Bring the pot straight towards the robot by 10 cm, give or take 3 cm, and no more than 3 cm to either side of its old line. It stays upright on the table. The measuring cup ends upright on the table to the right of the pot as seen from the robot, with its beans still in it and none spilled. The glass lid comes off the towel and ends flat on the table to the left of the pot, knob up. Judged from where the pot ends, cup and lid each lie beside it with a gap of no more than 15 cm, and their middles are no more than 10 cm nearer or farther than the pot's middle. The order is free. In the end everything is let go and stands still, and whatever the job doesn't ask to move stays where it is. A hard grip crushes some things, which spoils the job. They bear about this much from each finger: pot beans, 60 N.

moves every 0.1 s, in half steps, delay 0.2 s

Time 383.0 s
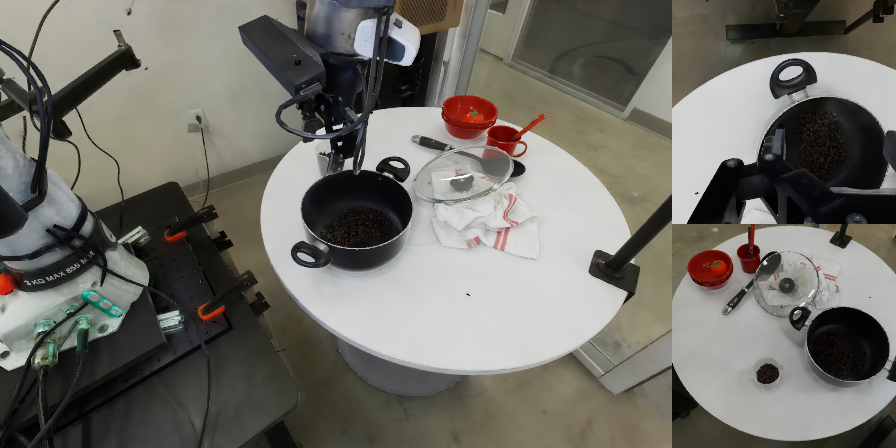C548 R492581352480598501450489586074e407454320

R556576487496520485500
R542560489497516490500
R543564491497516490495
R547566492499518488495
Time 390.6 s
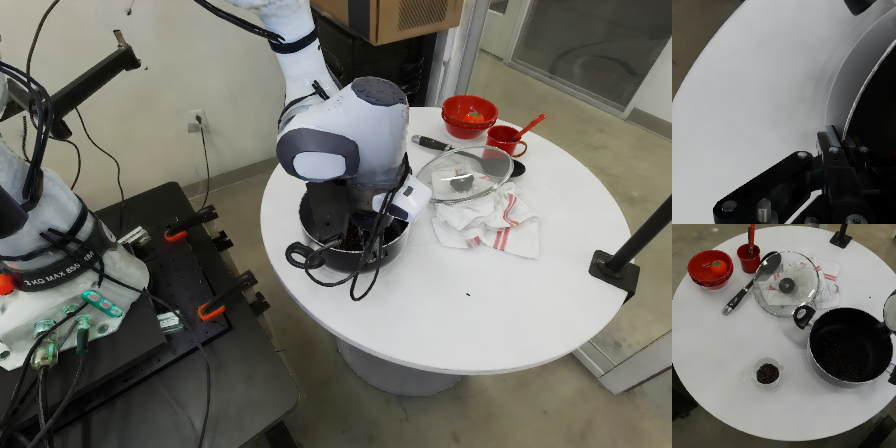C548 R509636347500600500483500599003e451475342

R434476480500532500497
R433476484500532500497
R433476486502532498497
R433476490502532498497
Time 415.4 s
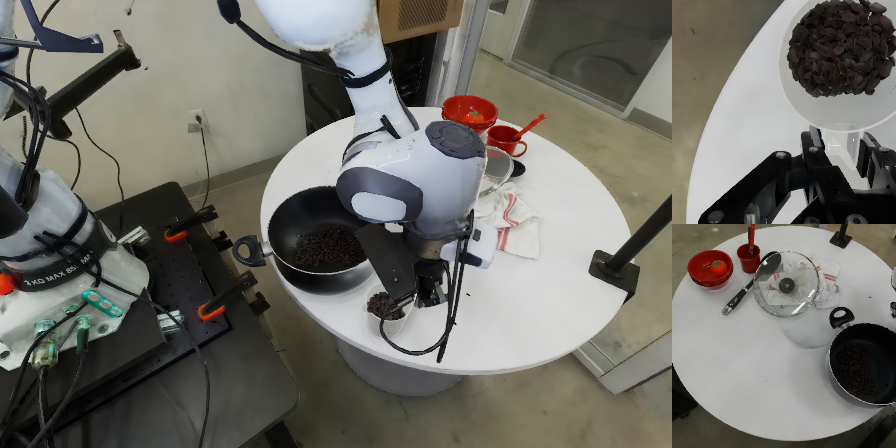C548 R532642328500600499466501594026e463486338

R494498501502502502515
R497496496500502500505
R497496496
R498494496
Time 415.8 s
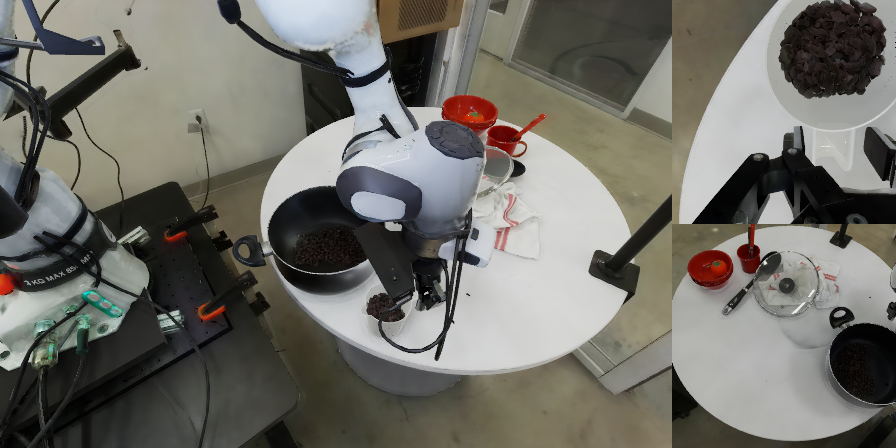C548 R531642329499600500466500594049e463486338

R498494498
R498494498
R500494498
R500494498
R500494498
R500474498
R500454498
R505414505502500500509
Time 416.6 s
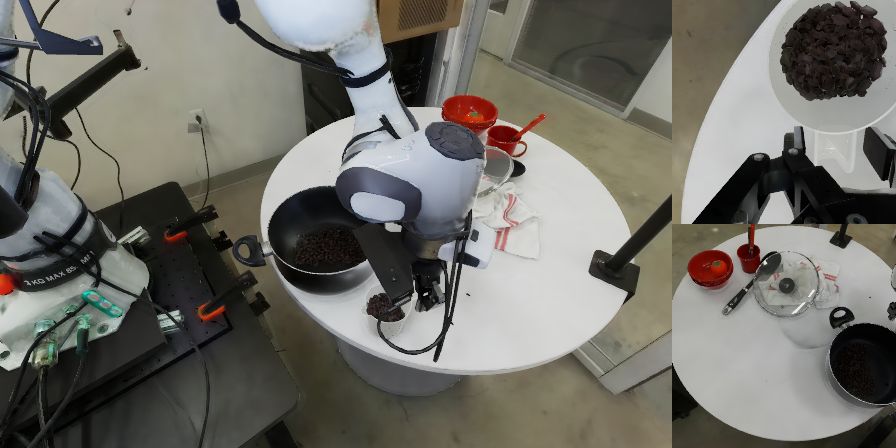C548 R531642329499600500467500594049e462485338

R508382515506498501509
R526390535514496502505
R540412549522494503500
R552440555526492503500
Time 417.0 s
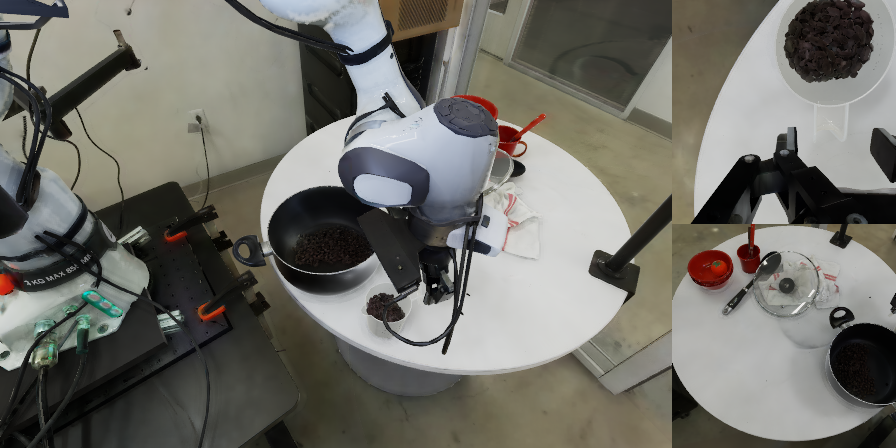C548 R534629331501600503467497595058e457480336

R547470542520494502500
R559494543522494501495
R566506552526494501495
R579514564530494502500
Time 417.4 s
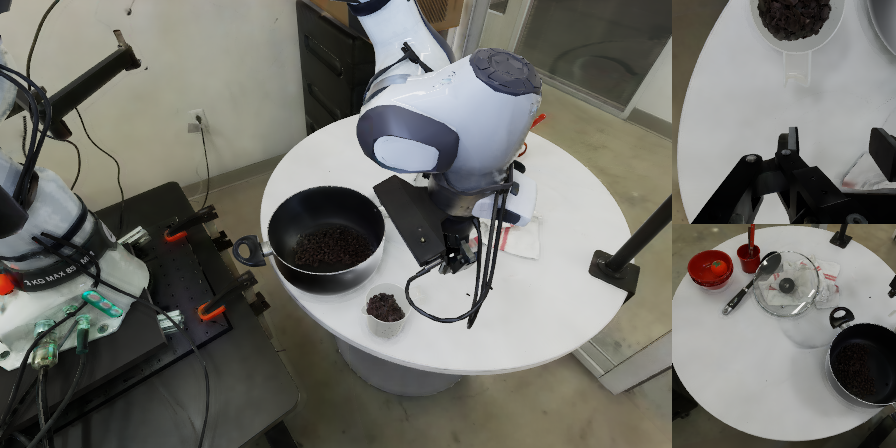C548 R540619337501599514465487593055e454476333

R572520553526494501500
R578524554526494501496
R582526558528494501500
R591524565532494502500
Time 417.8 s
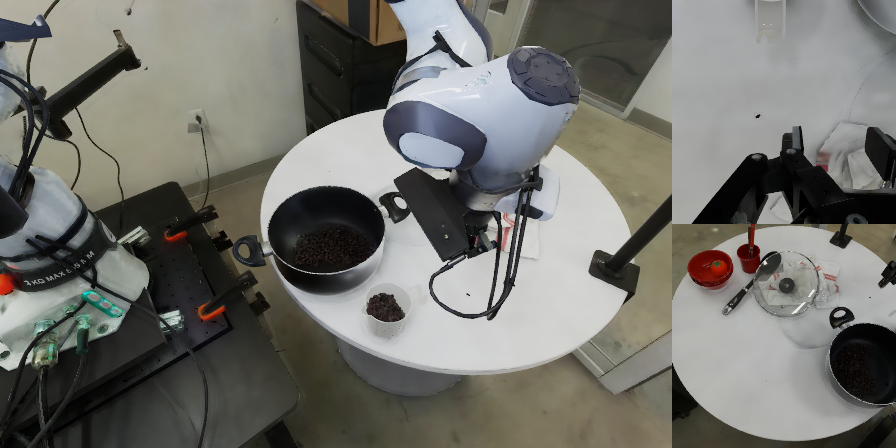C548 R548618345501596528463475589051e458479330

R580522554526496501500
R582524554528496501495
R584524558530494502495
R591522567532494500500
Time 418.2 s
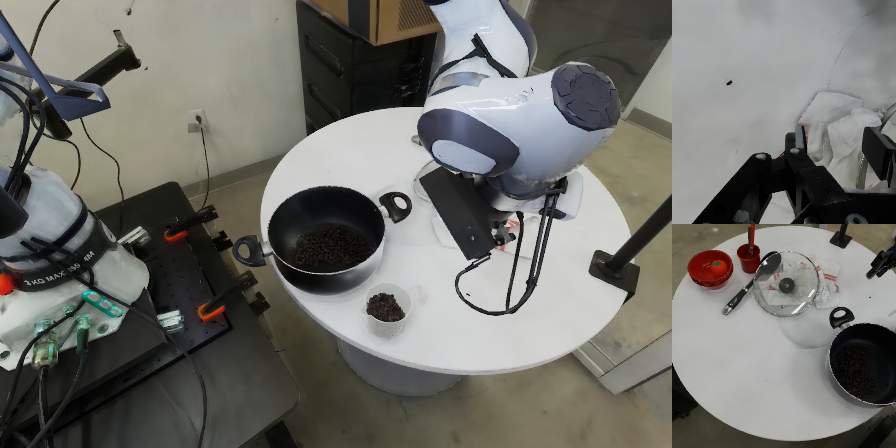C548 R557618353501592540461463585046e464486327

R580524554526494499500
R580528556528496499500
R581530560530496502500
R586532569532494502500
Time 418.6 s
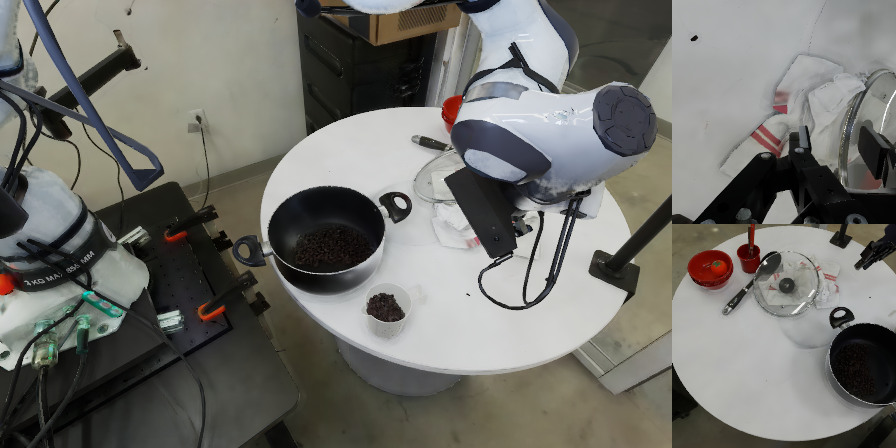C548 R566618362500585552459452578042e469494325

R576532554526496501500
R566546552522496501494
R553556549518498500494
R545558548514498500495
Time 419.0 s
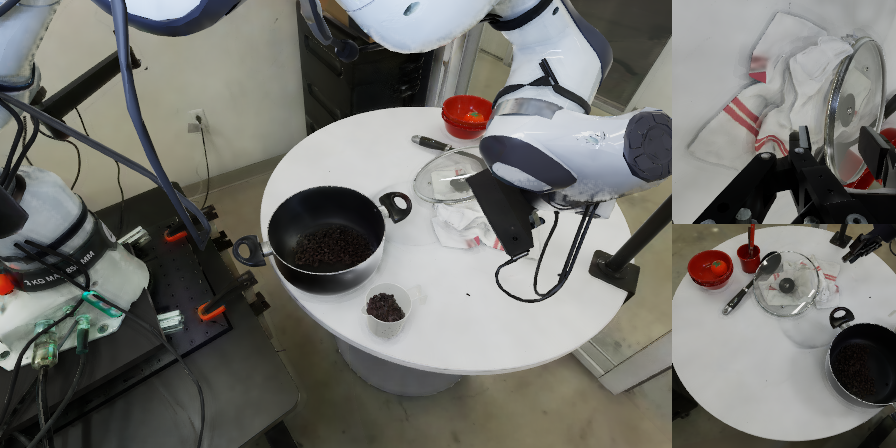C548 R575619370498578562458443570040e474504324

R537556543512498499500
R532550536510498499500
R527540525508500501500
R522536521506500501500
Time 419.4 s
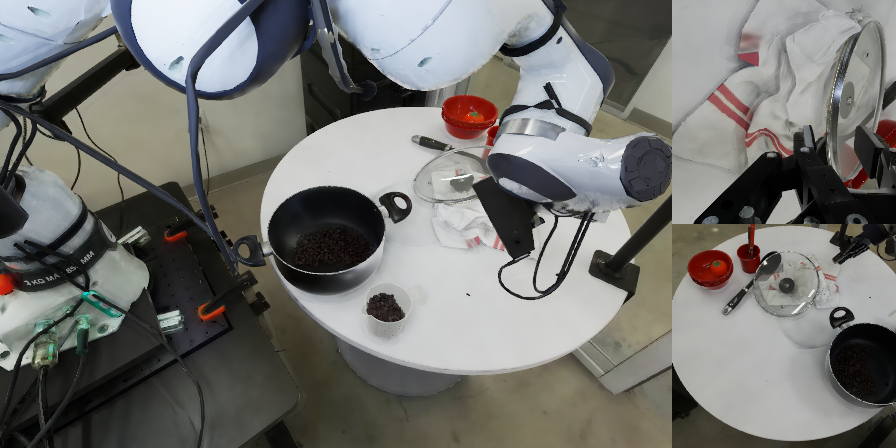C548 R579624376498575567457439567036e478513324

R516534516
R512536518
R510536517
R510538517
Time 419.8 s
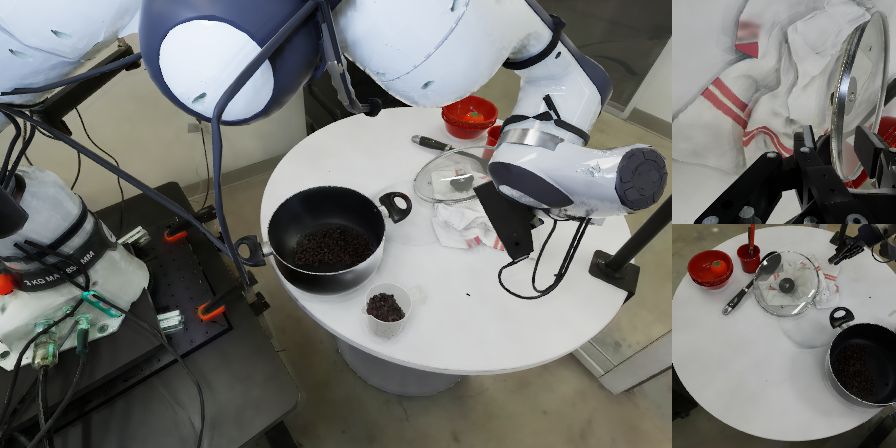C548 R580627378498573568457438566036e479518324

R508538517
R508534513
R509530509
R509526505
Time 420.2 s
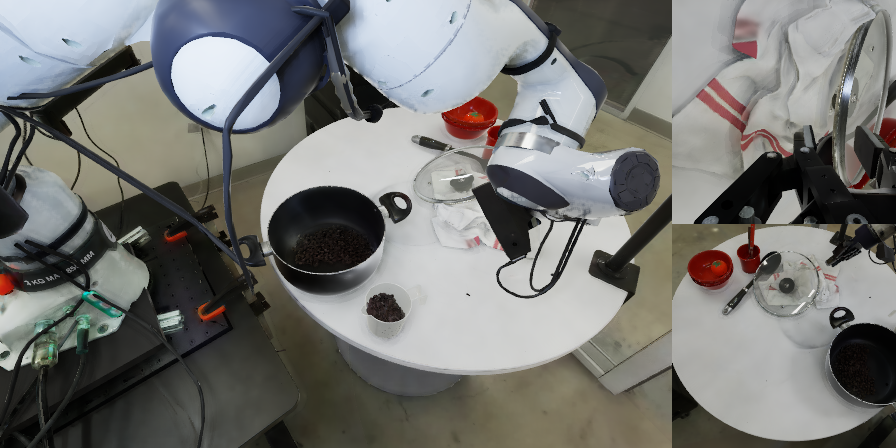C548 R580629380498573568456438565036e479520325

R510522503
R508522503
R508522503
R505520505
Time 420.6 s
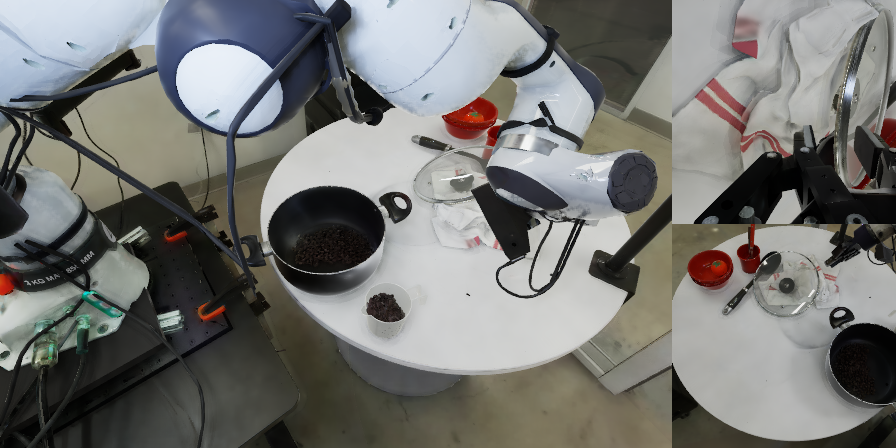C548 R581629380498573568456438565036e479521325

R503516504
R504508502
hold
R502494500
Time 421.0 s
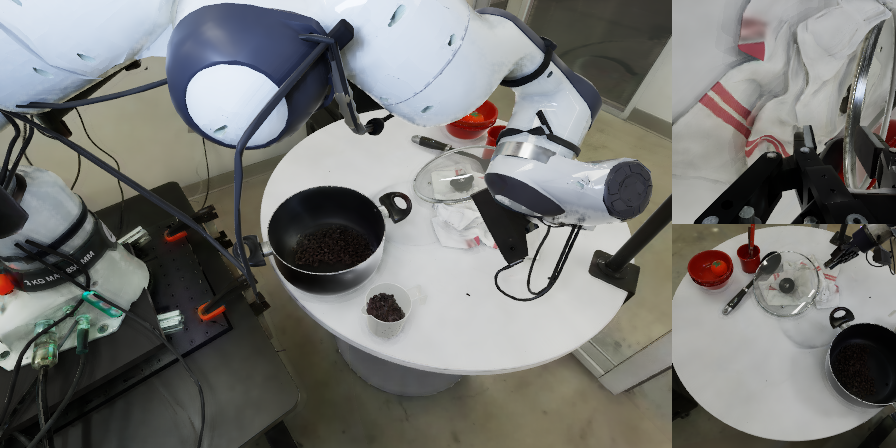C548 R581632381498573569456438565036e480524326

R500494498
R498496498
R494500497
R494500497
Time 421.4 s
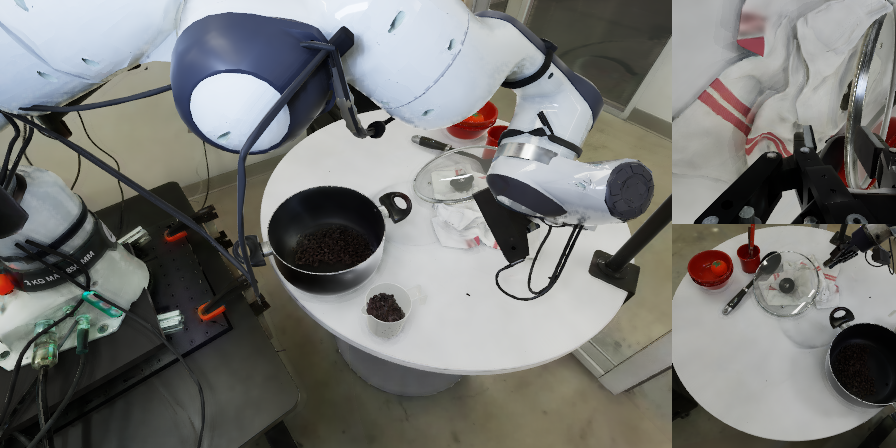C548 R582632381498572569457437565036e480525326

R494500497
R494500497
R494500497
R494500497
R494500497
R494500497
R496500498
R496498498
R498498498
R498496498
R500498504506498501500
R499500512512498499500
R499504526524498499500
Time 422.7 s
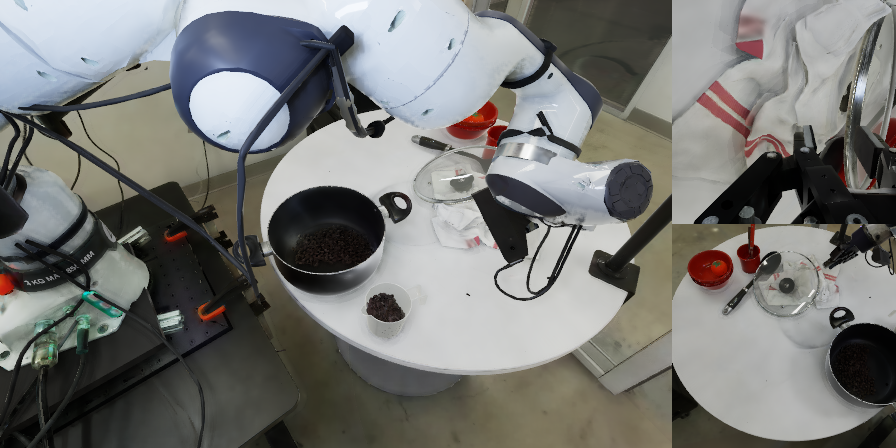C548 R581632381498572569457437565036e480525326

R503506539536500498500
R508510551543500497500
R516516554543502495500
R523514541535504494500
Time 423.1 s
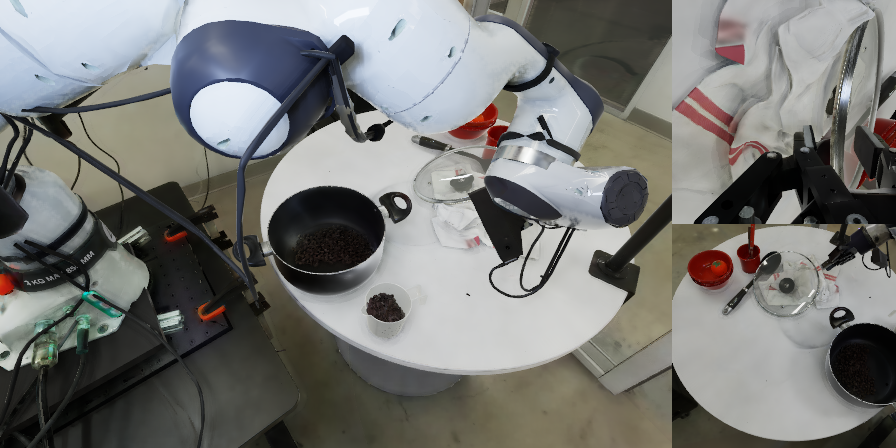C548 R579632386495566575458430558036e480527324

R527512540525504493500
R530508536519504494500
R528504536515504494500
R528504532513504494500
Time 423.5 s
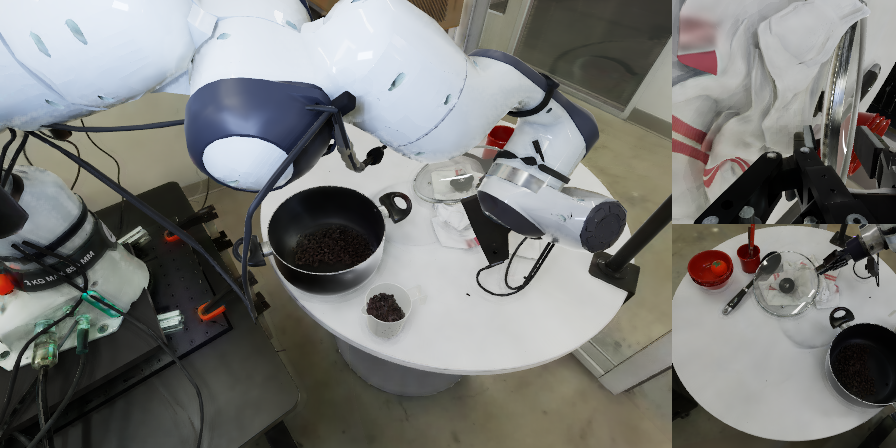C548 R578634391495558582458425550036e481533324

R525506529511504495500
R525508527509504495500
R525508525509506495500
R526510517509506495500
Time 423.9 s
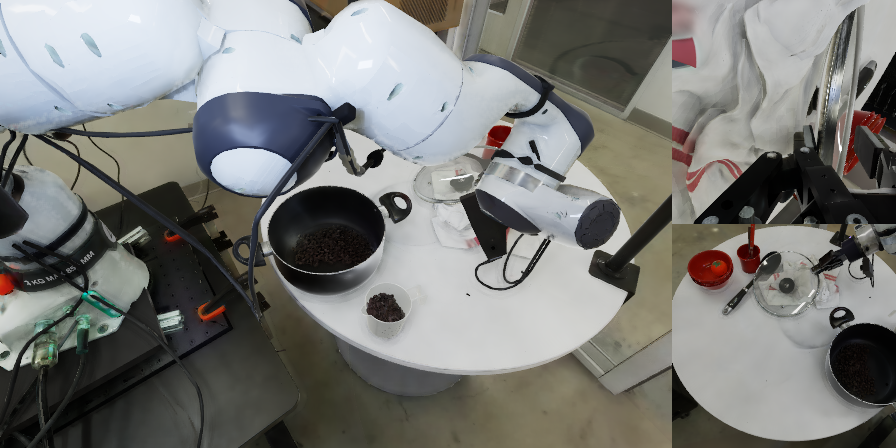C548 R578634395494557582457424549036e481535325

R529514510508506497500
R530512504508508497492
R528510503508506497492
R524508503508506497494
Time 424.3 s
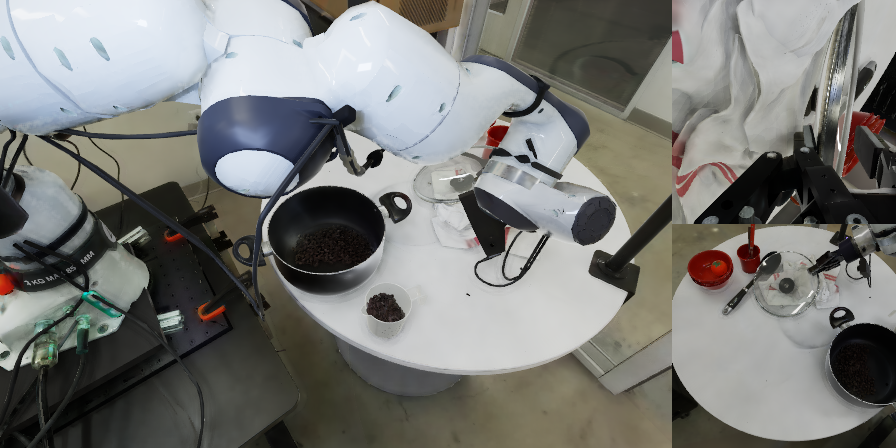C548 R579635396494556582456424549034e481536326

R524506505508506497500
R521504507508506497500
R521504507508506497500
R520502504506506497500
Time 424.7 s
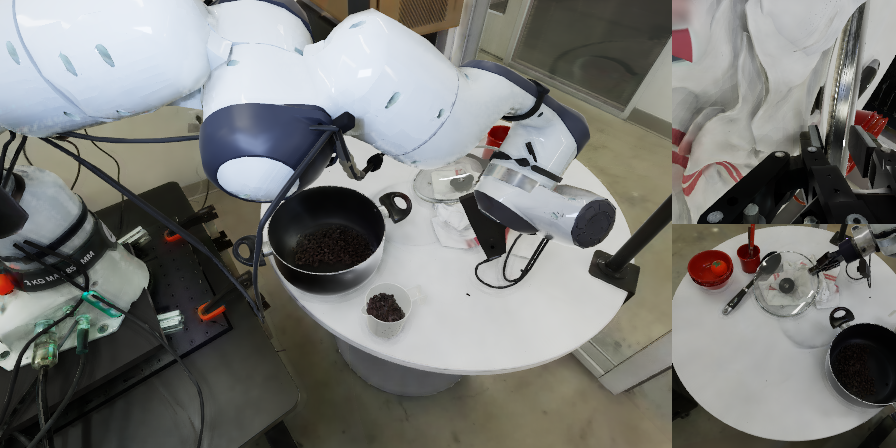C548 R579636396495556583456424549027e481538326

R520498500504504497500
R518492498
R514490498
R508490499500500498472
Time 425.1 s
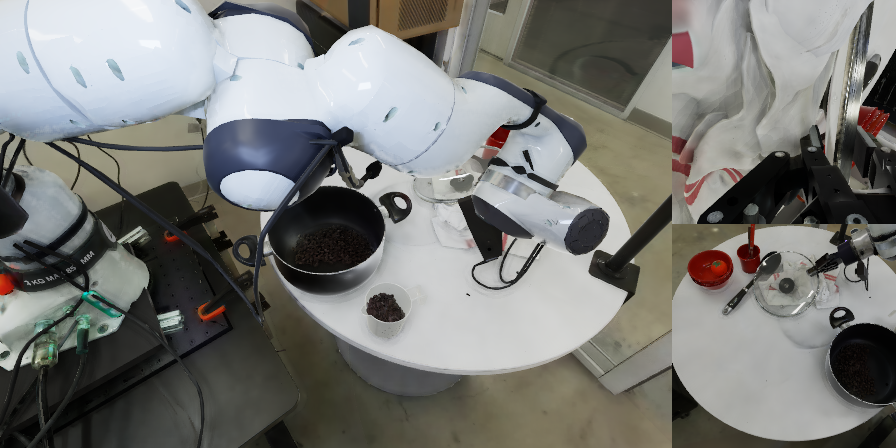C548 R581637397497554584457423548027e480541326

R502494500500498498472
R498498500500498500476
R496502500500498500486
R496502500500498500486
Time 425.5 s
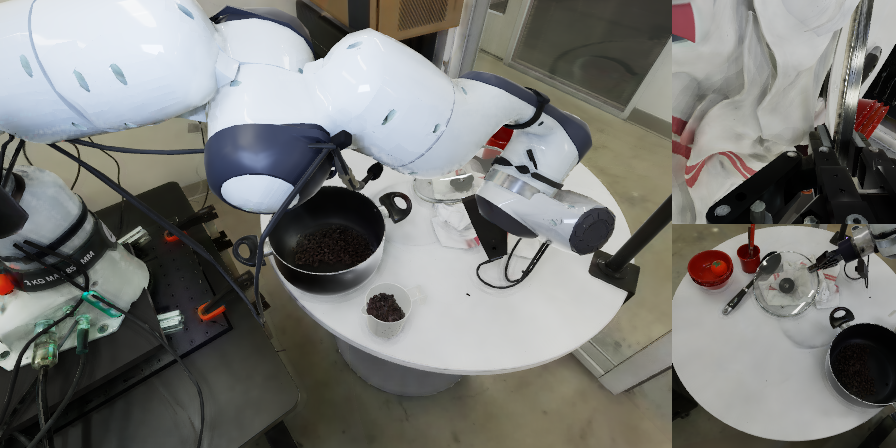C548 R582636397498553585456423547014e480542326

R496502500500500500486
R496502500
R496502500
R496502500
R496502500
R496502500
R496502500
R496502500
hold
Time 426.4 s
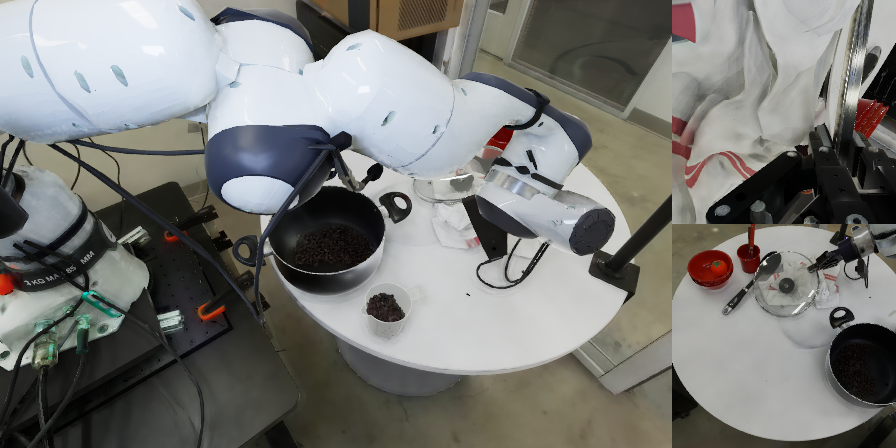C548 R582636397498553585456423547014e480542326

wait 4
R498480498
R498460498
R499418494492498499490
R501380490488496497490
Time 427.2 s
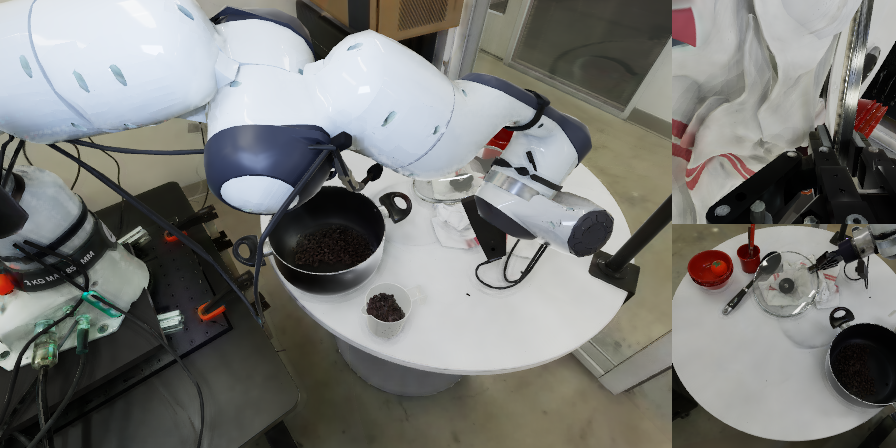C548 R582636397498553585456423547014e480539326

R498342486479492493490
R493320477469490490490
R490356481473492493490
R482356480465492492490
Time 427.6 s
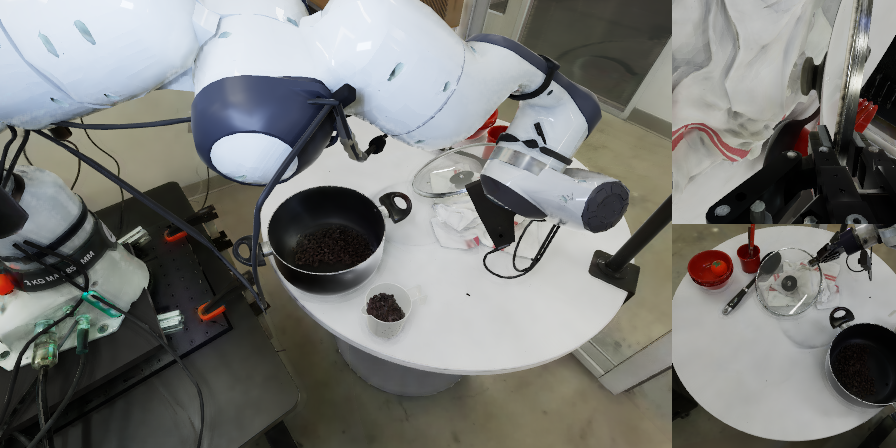C548 R582622396497559581451429550014e480527326

R474358481459492491490
R472348479451490488490
R474330479450490484490
R482362486463496487490
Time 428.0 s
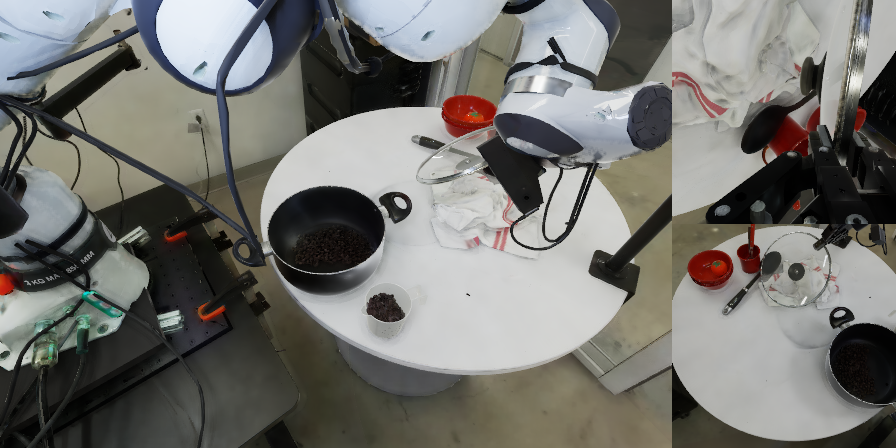C548 R580605394496572569443441557014e475508328

R484358484461496487490
R483358478460494485490
R481352476454492482490
R476338483452492480490
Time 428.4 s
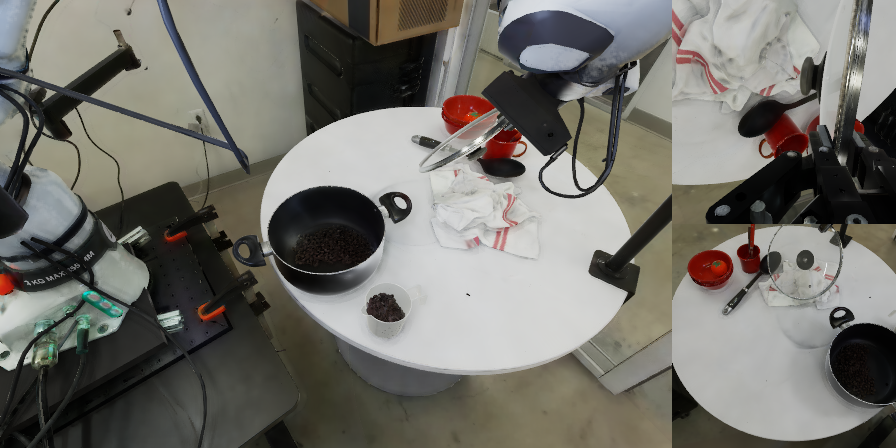C548 R577587392498585553434459563014e467492333

R463340493452490478490
R452346500453490474490
R439368509455488472490
R430386514457488469490
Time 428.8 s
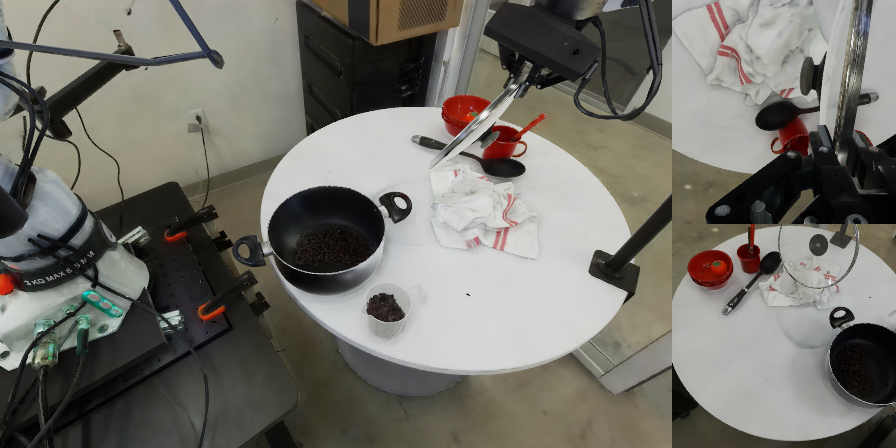C548 R573569390505595532425482564014e457480338

R425412521464488463490
R422428525469486460490
R439444519478492467490
R439454521482492468490
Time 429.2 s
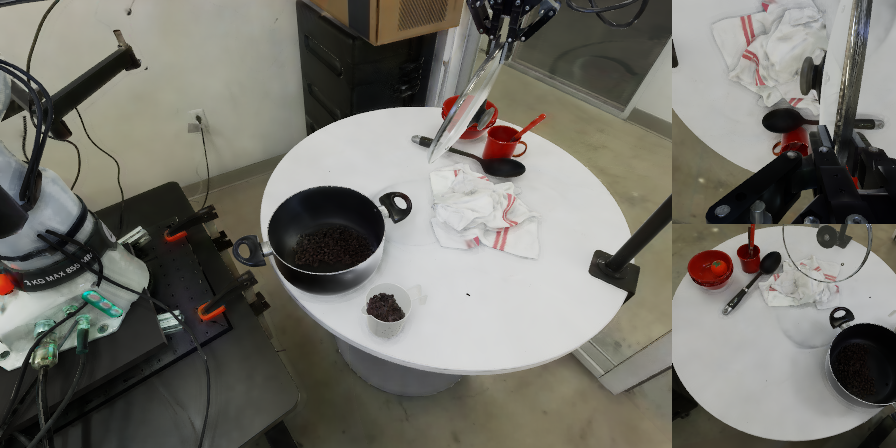C548 R562559394516598513418506557014e444470340

R441460525484490466490
R446462528484490464490
R441468537486490464490
R438470543490488463490
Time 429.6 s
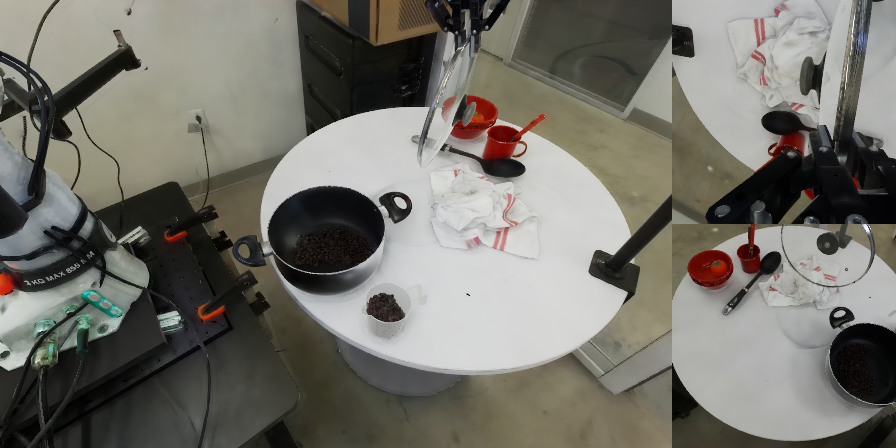C548 R551560398527596504415522548014e434464340

R436472547491488461490
R457464535496492469490
R459466537498490469490
R463466540498488469490
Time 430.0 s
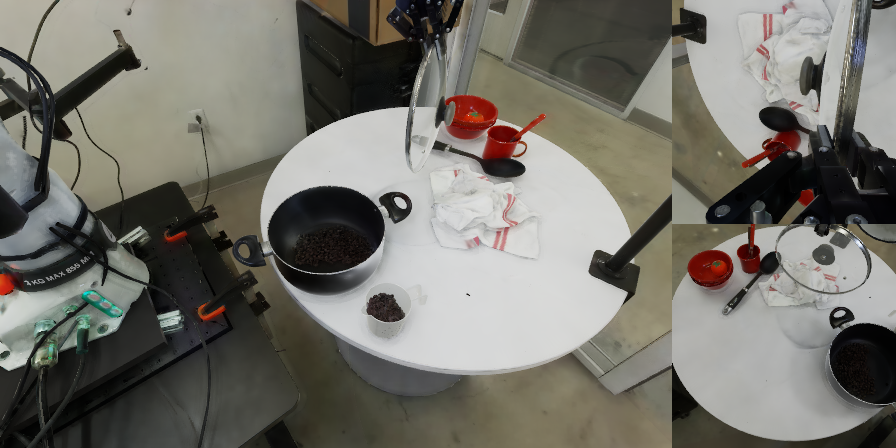C548 R539564404539592499415536539014e426460340

R458472547496484465490
R469468543499488472490
R466472548501486472490
R468476550501482472490
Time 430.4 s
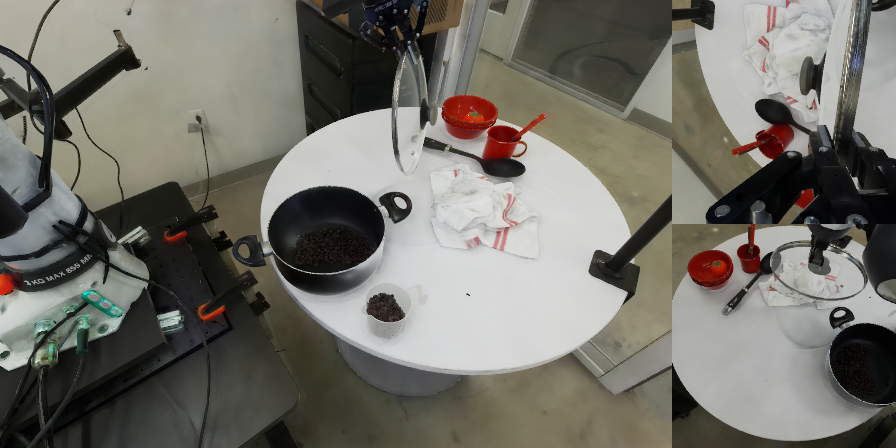C548 R529568409548588498417546530014e422459339

R463480556502480468490
R476474549503484474490
R475480553505482476490
R477484558505478476490
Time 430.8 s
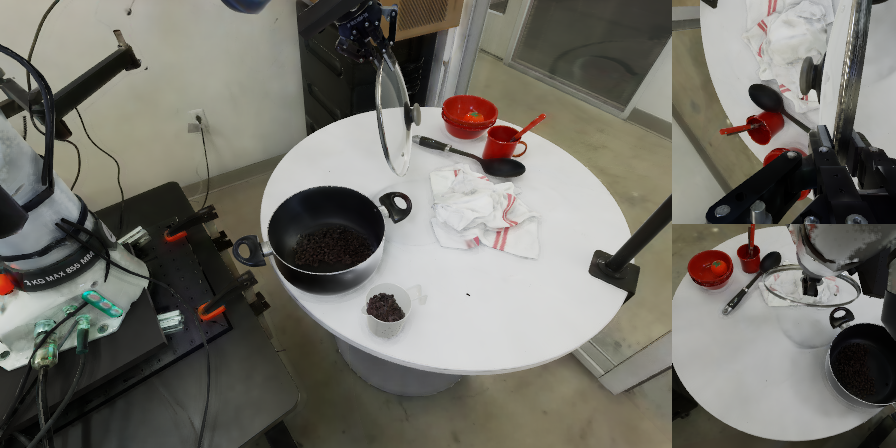C548 R520573414556583501418554519014e421458339

R474492563505474474490
R485486557507480479490
R487496561508478481490
R490504567508474481490
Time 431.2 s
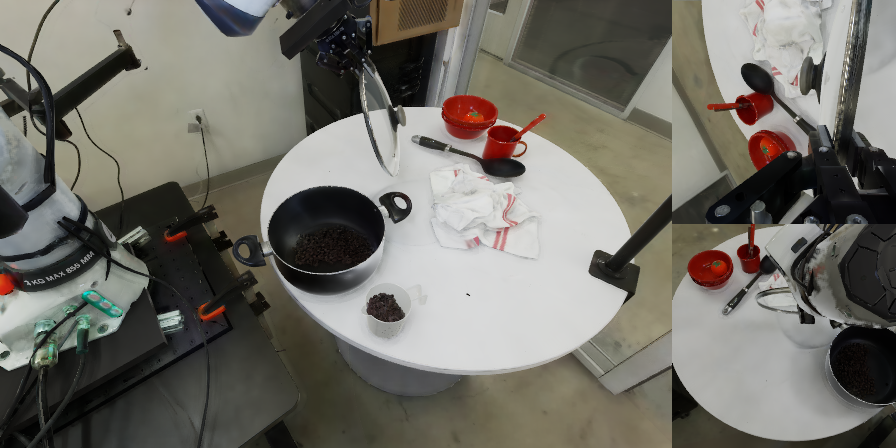C548 R512578418561579507421560508014e420459341

R487514575508470481490
R500502564508480485490
R500508568510478487490
R501512575510472487490
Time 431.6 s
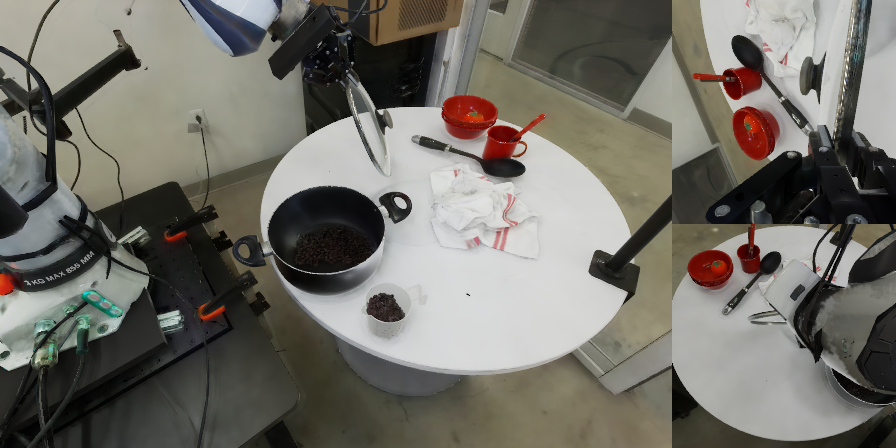C548 R505586422562577515423563497014e422460344

R500518581512468487490
R515502574512478487490
R519502577511480489490
R519496579511480489490
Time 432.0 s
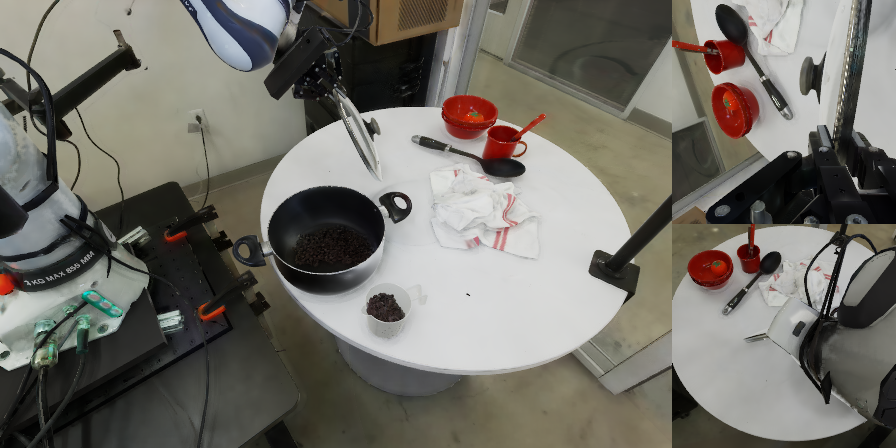C548 R499594425561576523425564486014e424462348

R519494579513478490490
R519492577513482490490
R522488571513484492490
R528480566513488492490
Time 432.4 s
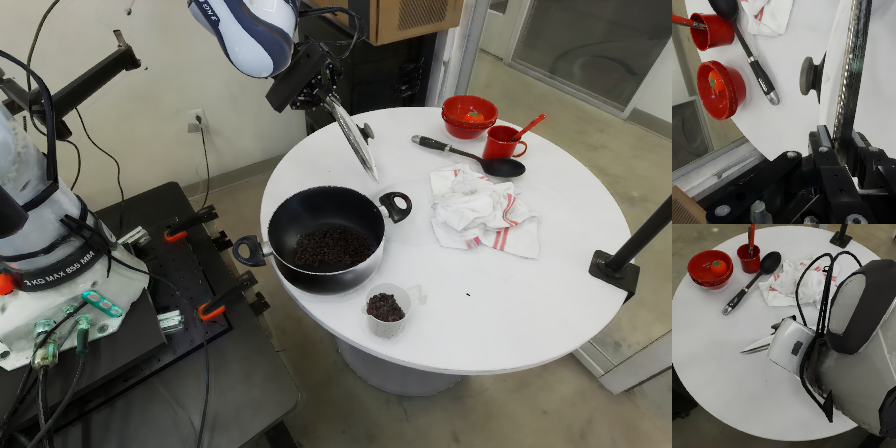C548 R496600429559575529427565479014e427464352

R531476562513490492490
R533472560513492492490
R533472558513492492490
R531472558513492492490
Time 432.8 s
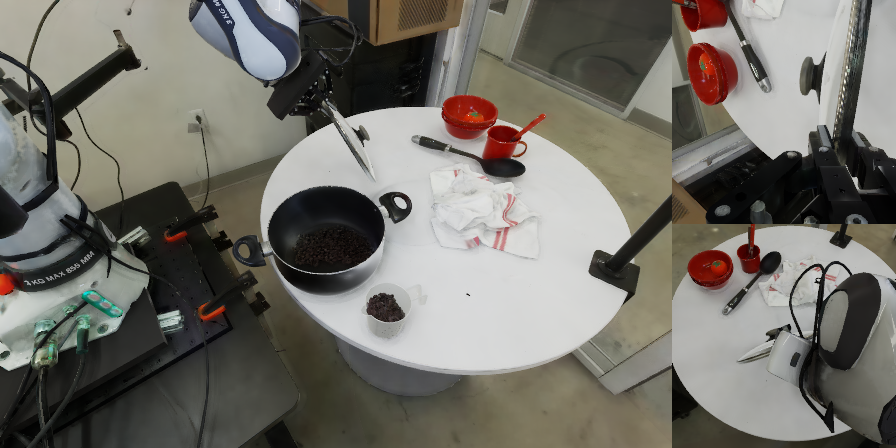C548 R494603431557575533429565475014e429466354

R531474558513492492490
R533470556513494492490
R538466555513498492490
R540462553513498492490
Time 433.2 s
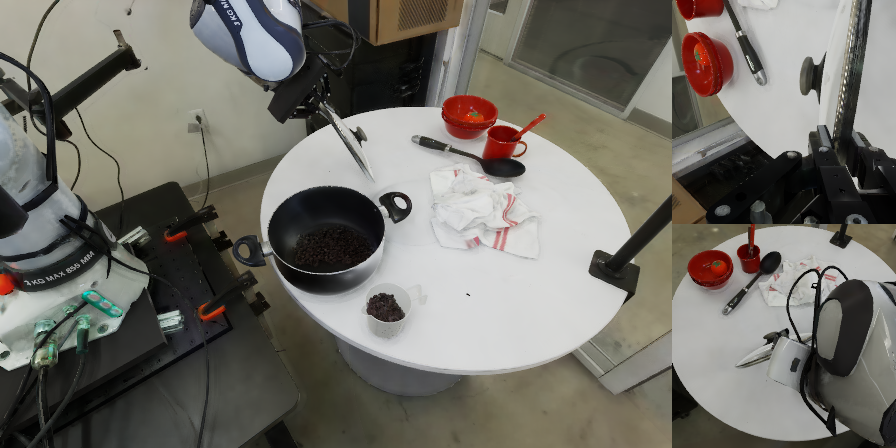C548 R492605432556575535430565472014e430467355

R542460551513500492490
R542458551513500492490
R542458551513500492490
R537462545511500493490
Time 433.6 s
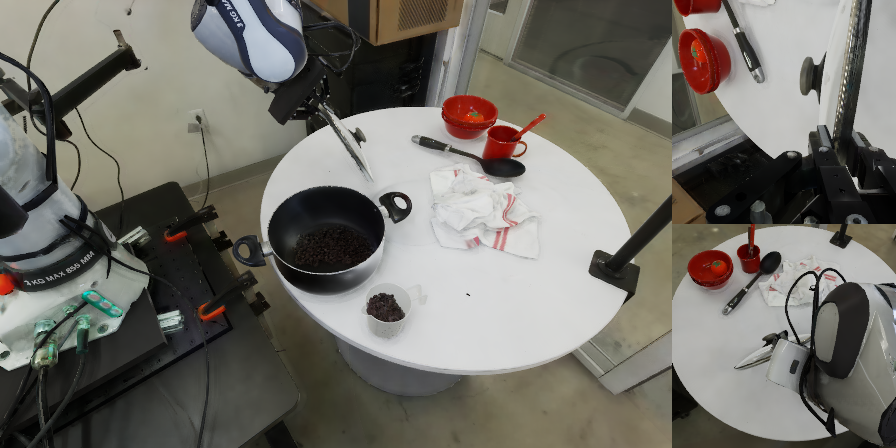C548 R493605433556575536430566472014e430468355

R526472533509500495490
R514486518
R503498506
R498504498
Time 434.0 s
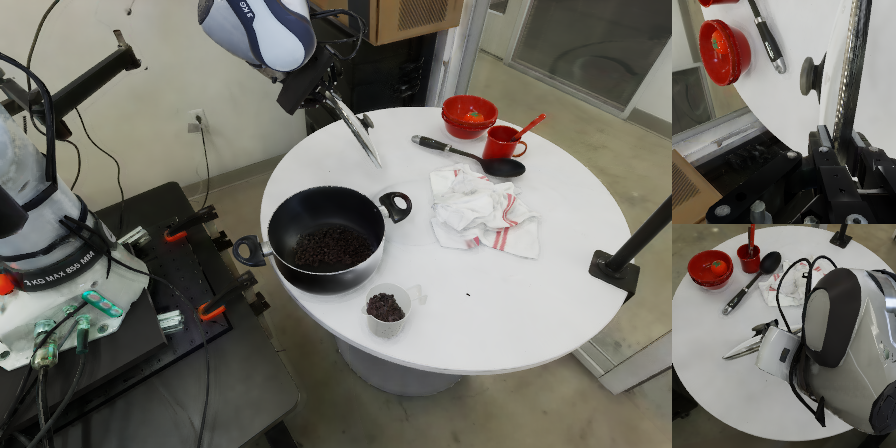C548 R497600439558571540432569476014e431468356

R498506496
R498502496
hold
R500496498
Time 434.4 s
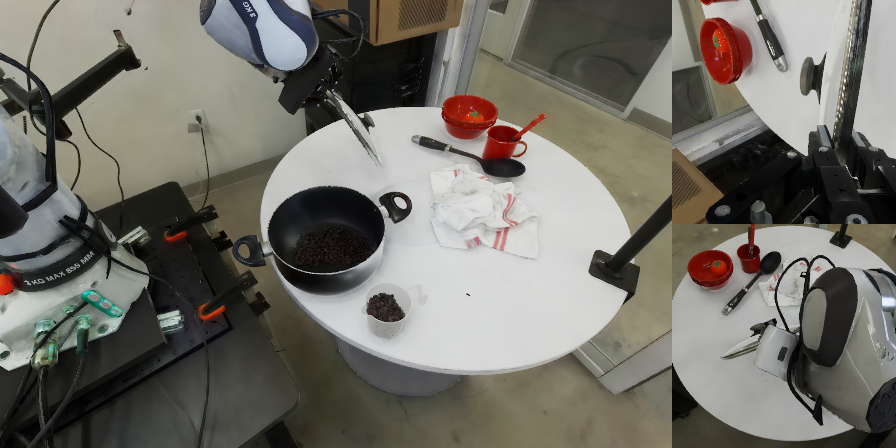C548 R497601439558571539432569476014e431468356

R500496498
R492512497504500497490
R487526494510500497490
R467544488513500492490
R452558480514502488490
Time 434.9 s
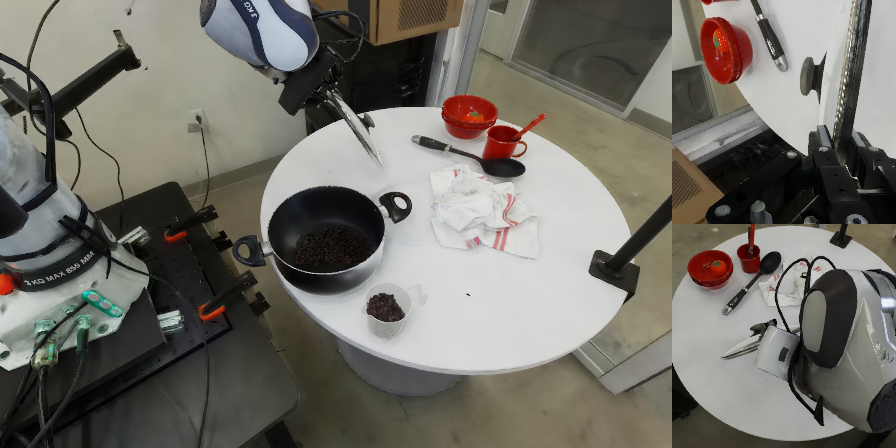C548 R497601439559570541433570477014e431469356

R435564474510502483490
R421562470508502483490
R419562468504500486490
R421562468503500490490
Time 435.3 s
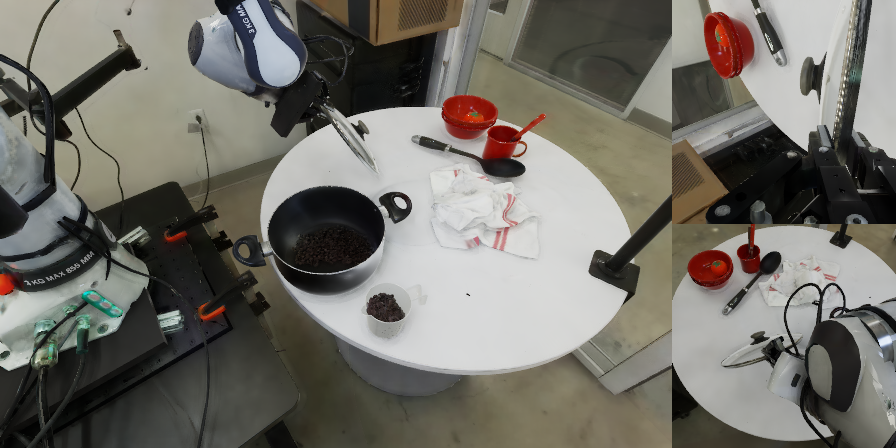C548 R490610438564562545438576482014e432470359

R439552470
R436566466
R428582461496500503490
R434578462493500505490
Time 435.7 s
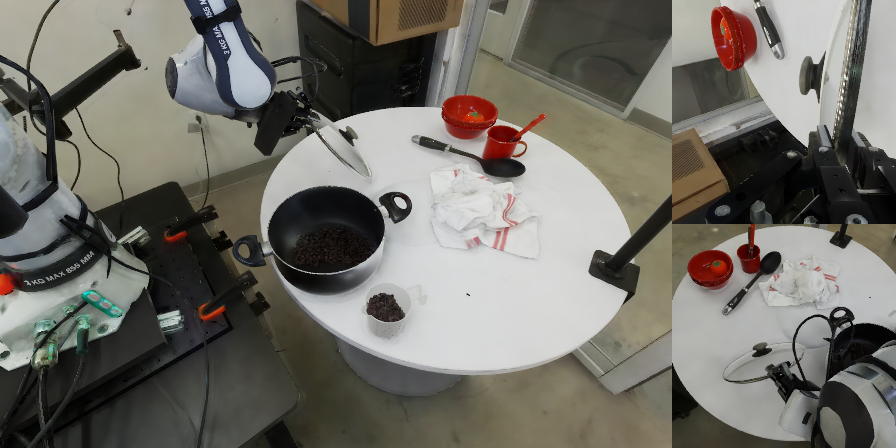C548 R483613437568555548444582485014e431471362

R428600459493500511514
R423618456490502515513
R431612457490502517512
R448614461490502513527
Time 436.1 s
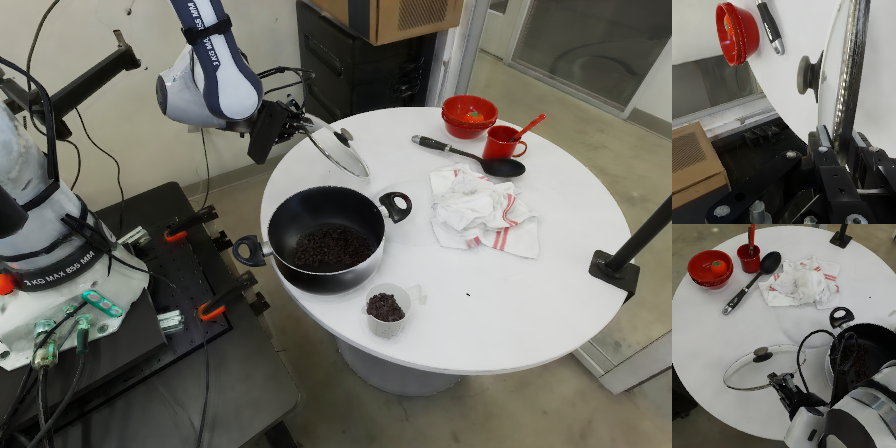C548 R477619436568554549445583486022e431474366

R467598470491502509522
R481578477493502505519
R488572482493502505521
R490568485493502505512
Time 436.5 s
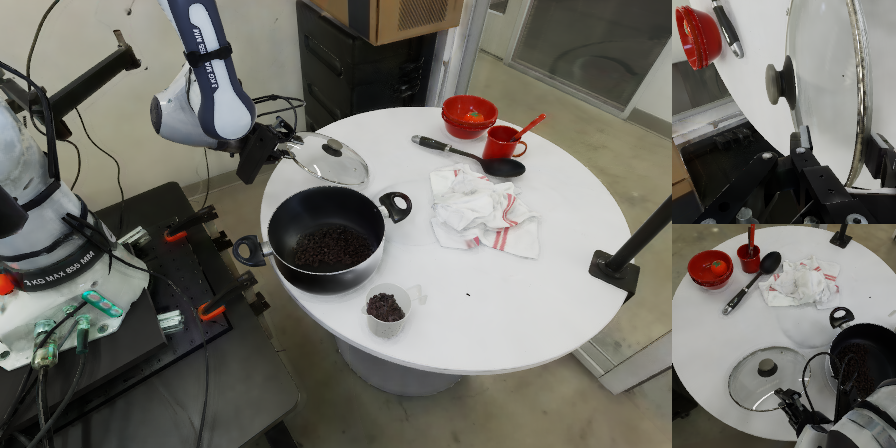C548 R470632432565559548441579484050e434480371

R492564483494502503511
R492560483494502503500
R494548481494502503500
R494544481494502503508
